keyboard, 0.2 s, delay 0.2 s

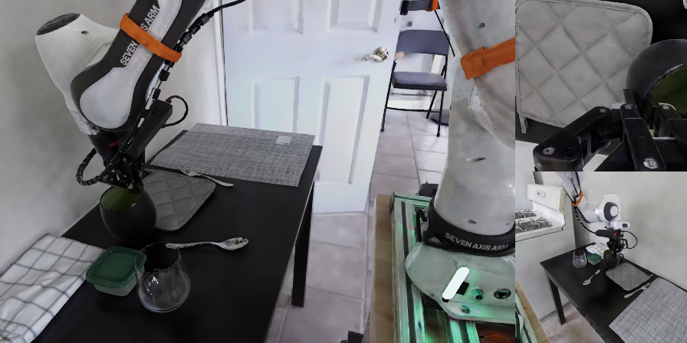R -269 407 612, 7 98 20, -28 21 -93, 14. Camera 511, -1 52 85, 100 2 0

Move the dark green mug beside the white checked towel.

> x14
